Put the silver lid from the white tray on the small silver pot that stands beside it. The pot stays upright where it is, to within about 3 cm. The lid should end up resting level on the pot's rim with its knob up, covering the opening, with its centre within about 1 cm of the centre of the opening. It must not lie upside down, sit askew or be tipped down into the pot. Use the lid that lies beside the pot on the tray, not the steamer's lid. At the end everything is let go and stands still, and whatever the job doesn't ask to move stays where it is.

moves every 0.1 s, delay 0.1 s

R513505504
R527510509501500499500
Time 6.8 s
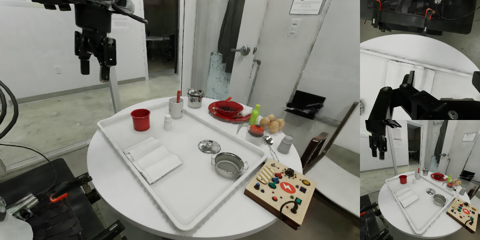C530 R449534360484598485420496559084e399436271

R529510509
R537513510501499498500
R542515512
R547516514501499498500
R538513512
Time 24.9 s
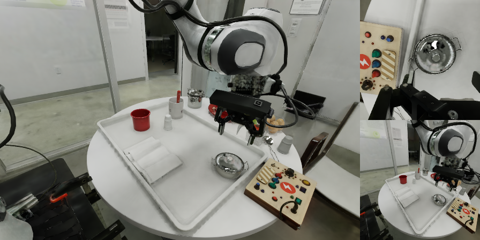C530 R550579360500600500419500559084e459452313

hold
hold
hold
hold
hold
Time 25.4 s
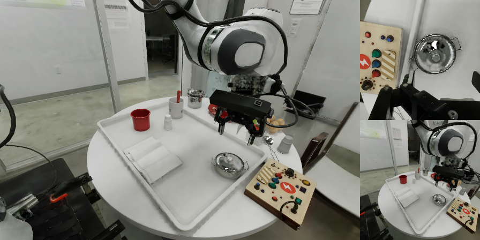C530 R550579360500600500419500559084e459452313

done
